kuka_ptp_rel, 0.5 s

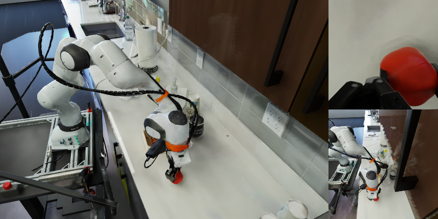R joints -37 28 -8 -108 6 136 -5, 458 -442 38, 1 0 -100, 70 72 0, 48. Camera 260 -1049 925, 18 76 -63, 97 -23 0

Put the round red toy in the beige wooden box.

PTP_REL {A1 5.07, A2 -9.77, A3 -0.86, A4 -9.35, A5 -1.29, A6 -0.15, A7 17.69}
GRIP(7.2)
